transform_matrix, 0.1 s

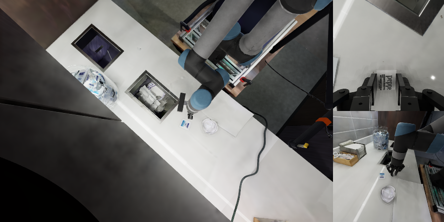R 413 154 20, 0 0 -100, -82 -57 0, 23. Camera 587 142 856, -8 -9 -99, -71 70 0
matrix: 0.566 -0.824 -0.003 0.413 -0.824 -0.566 0.002 0.154 -0.003 0.001 -1.000 0.020; gripper: 0.023

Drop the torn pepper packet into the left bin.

matrix: 0.564 -0.826 -0.003 0.413 -0.826 -0.564 0.002 0.152 -0.003 0.001 -1.000 0.037; gripper: 0.000
